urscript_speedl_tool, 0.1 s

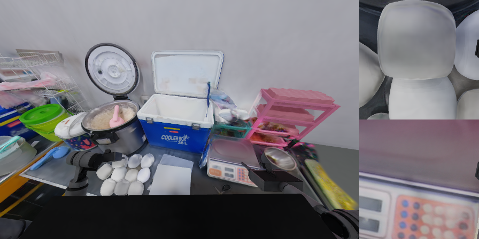R 405 553 271, 2 59 81, 100 0 -2, 92. L -427 631 342, -9 88 46, 98 0 19, 92. Base. Camera 746, 0 64 77, 100 0 0

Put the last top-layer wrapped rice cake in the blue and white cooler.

speedl(in_tool([0.000, 0.000, 0.000, 0.00, 0.00, 0.00]), a=5) # right
rq_move(0) # right
speedl(in_tool([0.026, 0.000, 0.077, 0.00, 0.03, 0.00]), a=5) # left
rq_move(1) # left
set_base([0.000, 0.000, 0.00])
